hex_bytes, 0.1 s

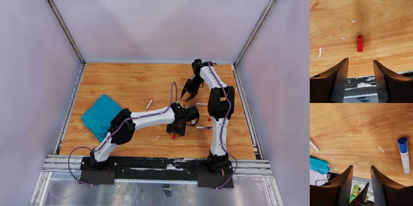R 169 894 562, -34 94 -6, 85 28 -44, 30. L 99 908 340, 5 98 19, 98 -1 -21, 44. Camera 970, -1 86 51, 100 1 0

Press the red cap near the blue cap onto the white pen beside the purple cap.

800800800800800800A508008008008008008007E8
